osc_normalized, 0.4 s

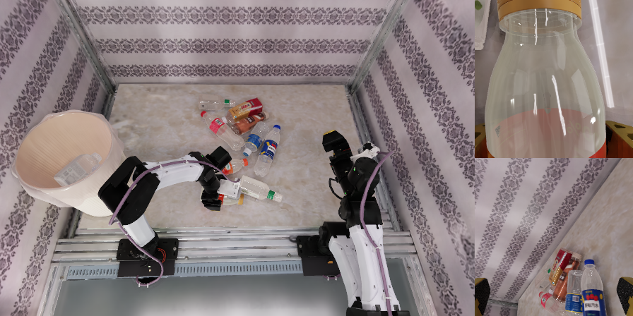R 258 -297 263, 98 6 -18, -12 -50 -85, 93. L 176 60 22, -12 -28 -95, -97 22 6, 65. Camera -181 25 950, 49 -3 -87, -3 -100 2

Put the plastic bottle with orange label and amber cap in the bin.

[0.000, 0.000, 0.000, 0.000, 0.000, 0.000, -1.00, -0.004, 0.006, 0.004, 0.003, 0.002, -0.003, 0.28]
